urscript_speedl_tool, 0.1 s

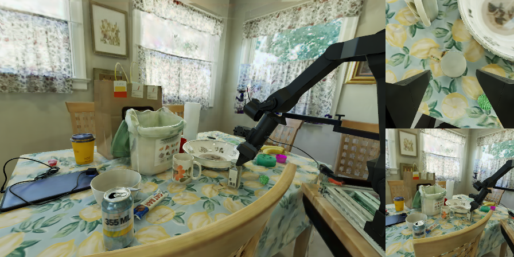R 200 243 613, -36 91 22, 51 -1 86, 73. Camera 356, 1 21 98, 100 -7 0

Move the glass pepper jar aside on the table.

speedl(in_tool([-0.004, 0.002, 0.053, 0.00, 0.00, 0.00]), a=5)
rq_move(41)
